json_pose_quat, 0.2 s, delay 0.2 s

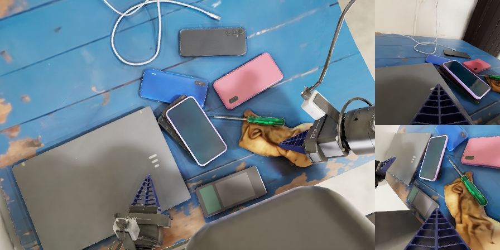R 198 -214 115, 26 68 -68, 49 -70 -52, 0. L 241 89 87, 89 -43 -13, -39 -89 23, 0. Camera 180 19 997, 15 -6 -99, -38 -93 0
{"right": {"position": [0.198, -0.214, 0.115], "rotation": [0.334, -0.896, -0.192, -0.218], "gripper": 0.000}, "left": {"position": [0.241, 0.089, 0.087], "rotation": [0.219, 0.747, -0.081, 0.623], "gripper": 0.000}}

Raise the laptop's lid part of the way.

{"right": {"rotation": [0.335, -0.896, -0.191, -0.218]}, "left": {"position": [0.160, 0.162, 0.069], "rotation": [0.108, 0.777, -0.064, 0.616]}}
